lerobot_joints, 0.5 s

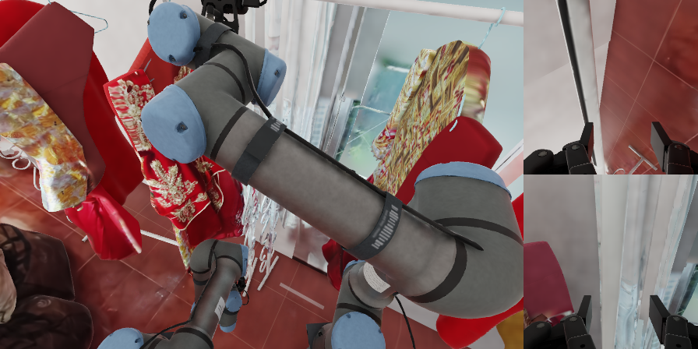R joints -28 -88 -70 -96 26 71, 551 -35 1717, 85 -31 -42, -35 -94 0, 53. L joints -105 -208 -82 67 118 94, 463 152 577, 74 29 -60, -67 25 -70, 52. Camera -79 -40 1960, 68 -4 -74, -5 -100 1
{"right_j1.pos": -28.2, "right_j2.pos": -87.8, "right_j3.pos": -69.9, "right_j4.pos": -95.9, "right_j5.pos": 26.2, "right_j6.pos": 70.9, "right_grip.pos": 60, "left_j1.pos": -104.8, "left_j2.pos": -207.9, "left_j3.pos": -82.3, "left_j4.pos": 67.3, "left_j5.pos": 118.1, "left_j6.pos": 93.9, "left_grip.pos": 60}

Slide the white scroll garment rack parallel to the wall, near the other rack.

{"right_j1.pos": -27.8, "right_j2.pos": -93.4, "right_j3.pos": -65.0, "right_j4.pos": -116.4, "right_j5.pos": 24.7, "right_j6.pos": 94.3, "right_grip.pos": 60, "left_j1.pos": -79.9, "left_j2.pos": -223.9, "left_j3.pos": -64.7, "left_j4.pos": 83.8, "left_j5.pos": 99.3, "left_j6.pos": 105.4, "left_grip.pos": 60}
